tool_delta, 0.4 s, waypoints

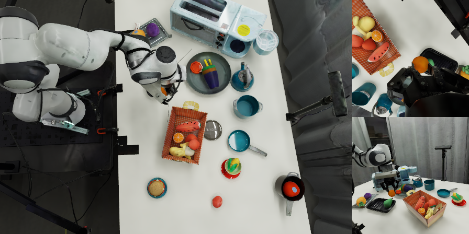R -51 1127 397, -6 100 -3, -73 -2 69, 47. Camera 1285, 0 97 23, 100 0 0

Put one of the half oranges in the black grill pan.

R460618547499500575460
